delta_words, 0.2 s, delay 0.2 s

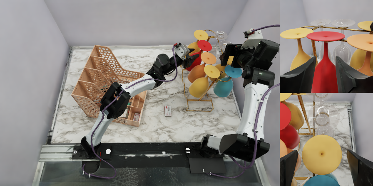R 429 609 533, 1 38 92, 100 -4 1, 87. L 275 652 592, 84 -33 43, 47 7 -88, 36. Camera 973, 0 88 48, 100 0 0

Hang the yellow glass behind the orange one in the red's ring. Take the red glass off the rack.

R left 2 down 13 away 4 tipnear 1 tipleft 1 open 1 L right 1 down 2 away 1 tipaway 0 open 1
